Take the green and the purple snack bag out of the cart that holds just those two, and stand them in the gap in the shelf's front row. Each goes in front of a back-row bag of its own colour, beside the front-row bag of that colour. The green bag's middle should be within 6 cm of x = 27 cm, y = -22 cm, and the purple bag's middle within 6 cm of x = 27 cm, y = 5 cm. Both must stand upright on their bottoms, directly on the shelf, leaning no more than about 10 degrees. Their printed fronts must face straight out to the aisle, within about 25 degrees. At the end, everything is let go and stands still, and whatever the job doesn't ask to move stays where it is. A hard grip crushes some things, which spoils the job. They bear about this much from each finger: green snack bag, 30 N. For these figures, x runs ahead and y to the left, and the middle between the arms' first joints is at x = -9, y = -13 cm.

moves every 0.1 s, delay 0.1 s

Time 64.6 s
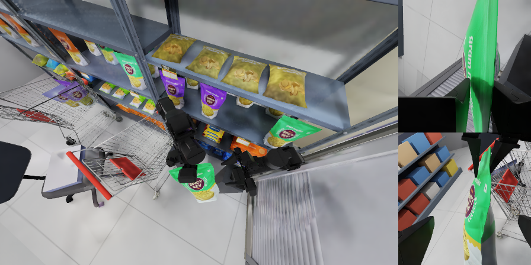C563 R521626269408535482496536593085 L494630272515585450507549587014

R446524499503498492500
R451525505502498494500
R468520506501499496500
R487510503
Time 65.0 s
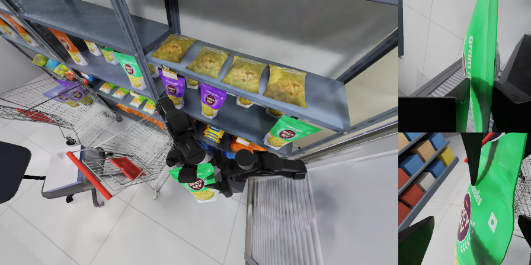C563 R502635269412544482497533595085 L494630272515585450507549587014

R497502501
hold
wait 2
R501500500500500500495
R500501500500499500495
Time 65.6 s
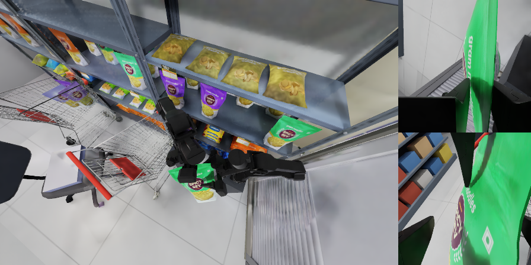C563 R501636270413546482497532595083 L494630272514585450507549587014

R500500500499500500490
R500500500500500500490
R500501500500500500495
R500500500500500500490
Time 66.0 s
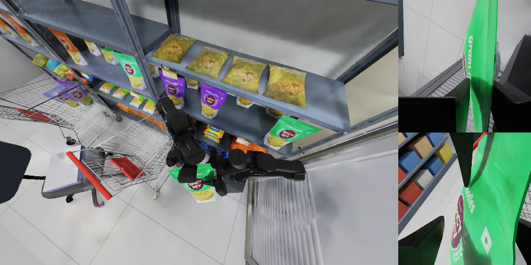C563 R501636270413546482497533594069 L494630272514585450507549587014

R500500500500500500490
R500500500500500500490
R500500500500500500490
R500501500500500500490
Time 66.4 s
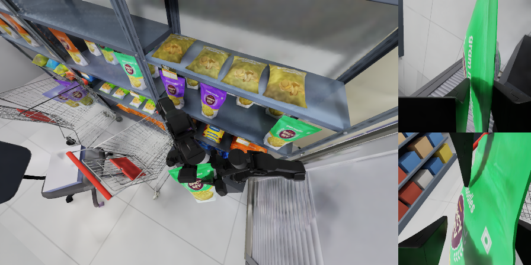C563 R501636270413546482497533594039 L494630272514585450507549587014

R500500500500500500490
R500500500500500500490
R500500500500500500490
R500500500500500500490
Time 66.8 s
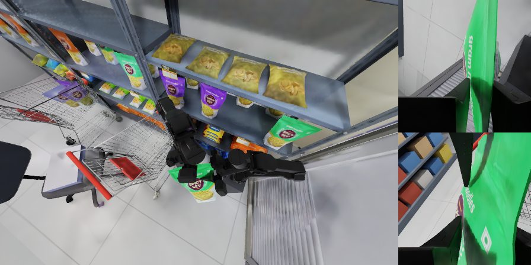C563 R501636270413545482497533594033 L494630272514585450507549587014

R500499500500500500490
R500500500500500500490
R500500500500500500491
R500500500500500500495
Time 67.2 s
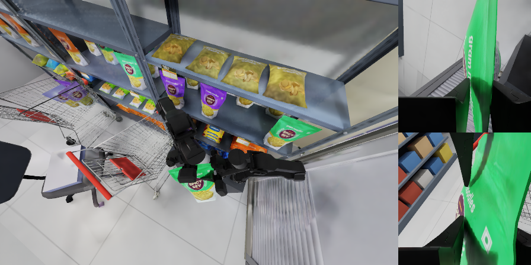C563 R501636270413546481497533594023 L494630272515585450507549587014

R500500500500500500493
R500500500500500500495
R500500500500500500495
R500500500500500500505
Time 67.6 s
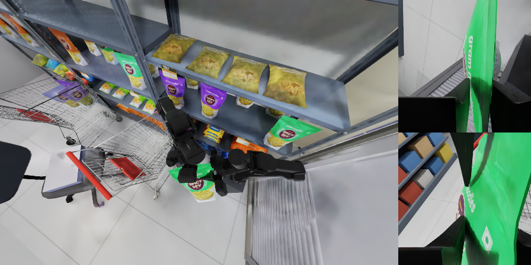C563 R501636270413546481497533594023 L494630272515585450507549587014

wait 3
L500500500501500500530
L500500500501500500530
L500501500500500500519
R500498500
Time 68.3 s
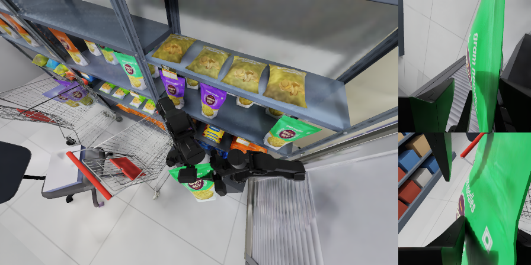C563 R501637270413547482498533594023 L494630272515585450507550587044

R500498500
hold
L497481511495500497540
L494462521489500495540
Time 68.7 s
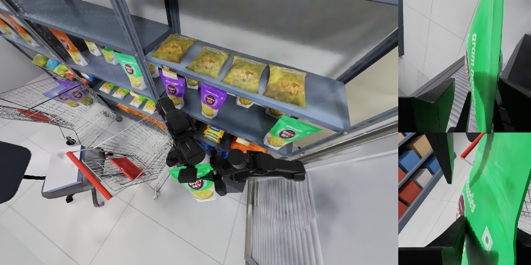C563 R501637270413546482498533594023 L494628273516584449507551586057

L495447513484500493528
L497443500483501493507
L498442490483501493500
L498443486484500493500
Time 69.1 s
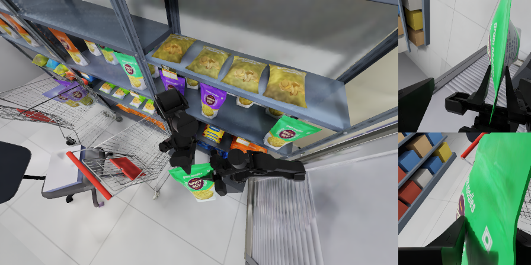C563 R501637270413546482498533594023 L492605276523568430515568572086

L494450474488500495500
L493455463491499496500
L496475475495499498500
L500493492
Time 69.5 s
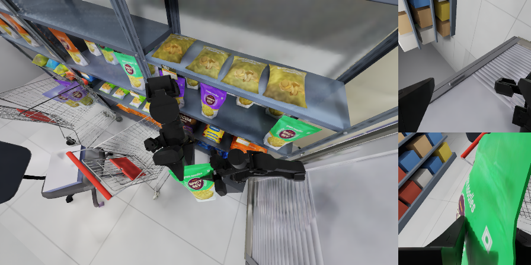C563 R501637270413546482498533594023 L490588264528557422518576562086

hold
hold
hold
hold
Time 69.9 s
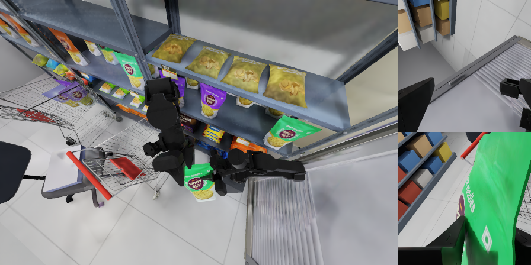C563 R501637270413546482498533594023 L490589265528557423518576562086

R500500502
R500500509501504500500
R501500519502509501500
R502499528503513502500
R504500537504517502500
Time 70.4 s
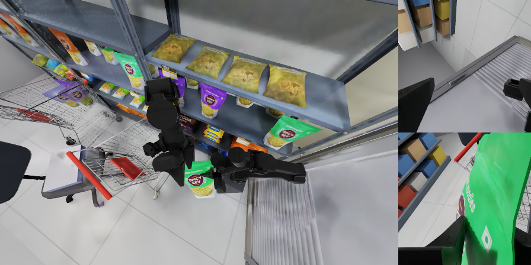C563 R501637277411546492508531595023 L490589265528557423518576562086

R508500542506520502500
R513500548507523502500
R519501551507525502500
R525501552507527501500
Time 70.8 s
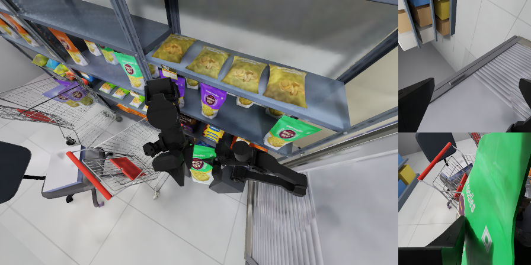C563 R506637296412542524536523590023 L490589265528557423518576562086

R530500550508528501500
R536500548508529500500
R541501545508529499500
R545501539507529498500
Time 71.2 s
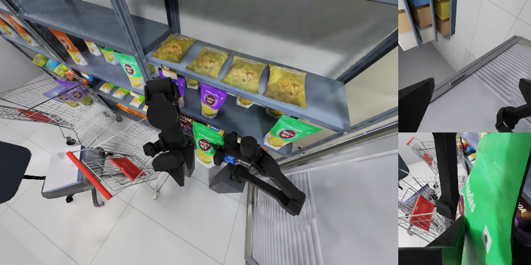C563 R519637316429537560568515572023 L490589265528557423518576562086

R546500532507528497500
R546501526506527497500
R545501520506525497500
R542500515505522497500
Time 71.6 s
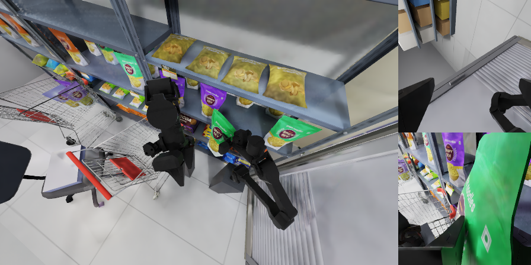C563 R537637327458533585590507542023 L490589265528557423518576562086

R536500510504519497500
R530500506503516497500
R521501503502511498500
R513500502501507499500
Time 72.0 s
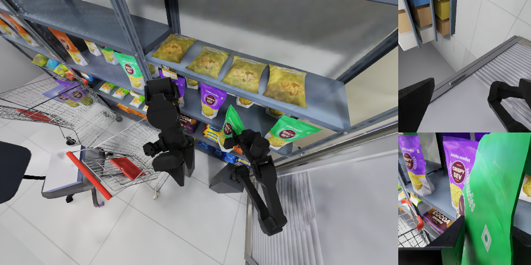C563 R550638331480530593598502521023 L490589265528557423518576562086

R505500501
hold
hold
hold
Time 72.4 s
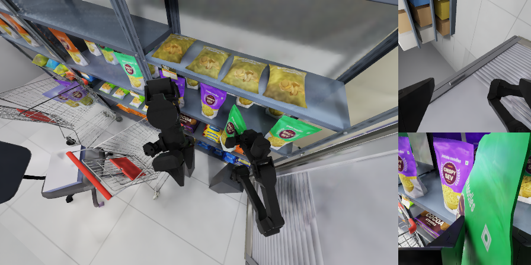C563 R551637331481530594598501519023 L490589265528557423518576562086

hold
R500499502
R500499508501500500500
R501498516502501501500
R502498523503501502500
R504498529504501502500
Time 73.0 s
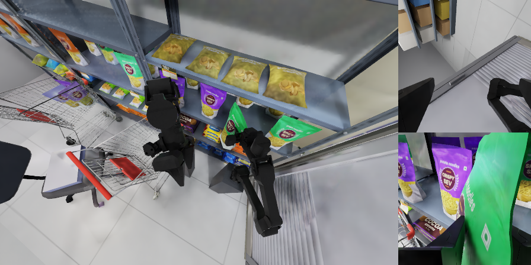C563 R551636336482526595598502518023 L490589265528557423518576562086

R508500532504501501500
R511500533505501501500
R515502533505502501500
R518504531505502501500
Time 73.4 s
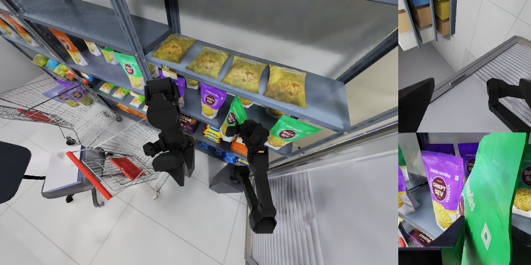C563 R555637350484520597599504516023 L490589265528557423518576562086

R520505527505501500500
R520507522505501500500
R519507518505501499500
R516506513504501499500
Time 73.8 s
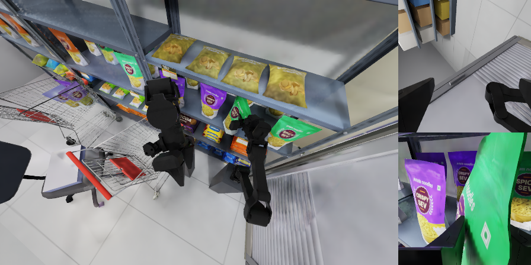C563 R563639360486513598599503514023 L490589265528557423518576562086

R514505509
R509504505
R503502502
hold
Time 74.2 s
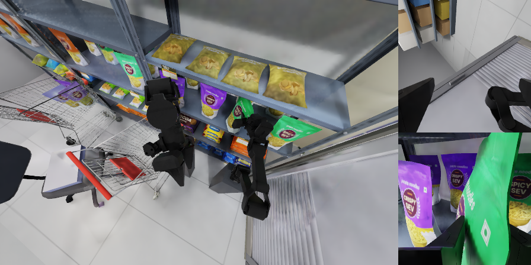C563 R567641362487512598599502513023 L490589265528557423518576562086

hold
hold
hold
hold
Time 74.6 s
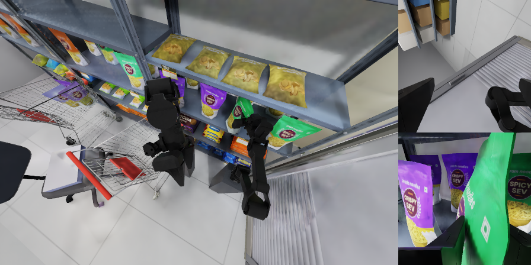C563 R567641362486512598599502513023 L490589265528557423518576562086

R500503500
R500504500
R501505500
R500504500
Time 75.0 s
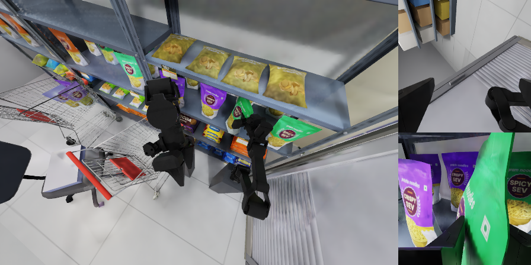C563 R567642362486512598599502513023 L490589265528557423518576562086

R500505500
R499503500
R500504500
R500504500
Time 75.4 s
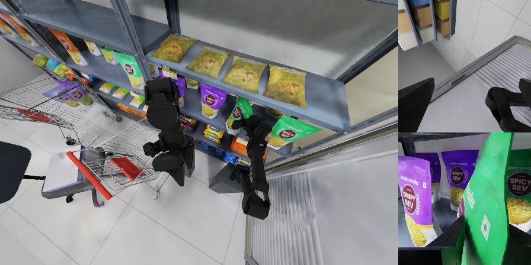C563 R567643362486512598599502514023 L490589265528557423518576562086

R500504500
R501505500
R501504500
R500503500
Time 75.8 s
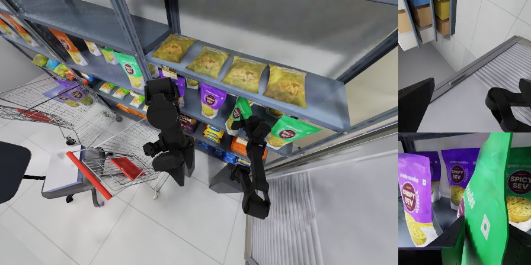C563 R567645362487512598599502513023 L490589265528557423518576562086

R499503500
R500505500
R500505500
R500505500
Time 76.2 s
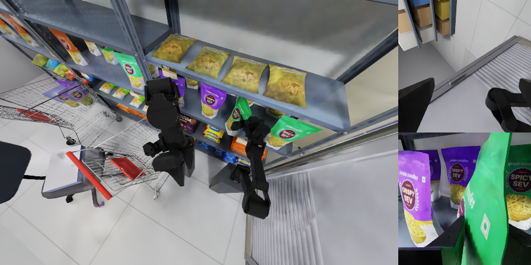C563 R567647362486512598599502514023 L490589265528557423518576562086

R501504500
R500504500
R500504500
R500504500
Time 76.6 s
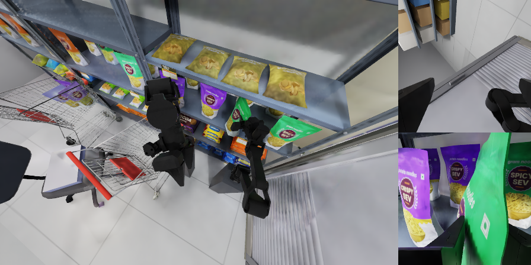C563 R567648362486511598599502513023 L490589265528557423518576562086

R500504500
R500504500
R501505500
R501508500
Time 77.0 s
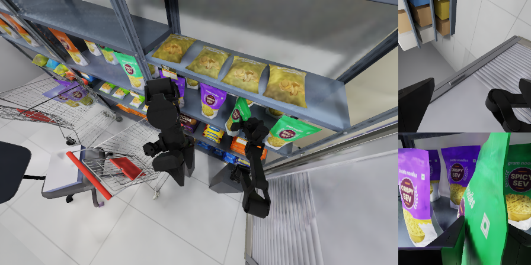C563 R567648362486510599599501514023 L490589265528557423518576562086

R500508500
R500500500500500500500
R500500500
R500502500
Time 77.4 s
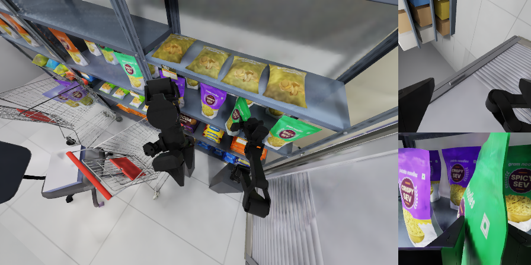C563 R567648362486509599599501514023 L490589265528557423518576562086

R500503500
R500503500
R500503500499500500540
R500503500499500500540
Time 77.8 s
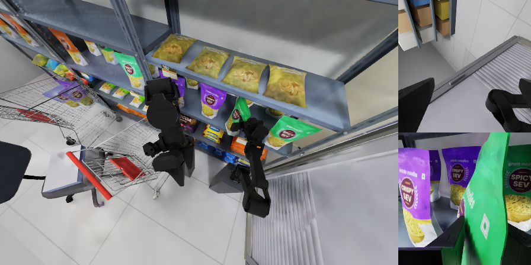C563 R567649362486509599599501514034 L490589265528557423518576562086

R500502500500500500540
R500502500500500500529
R500501500499500500515
hold
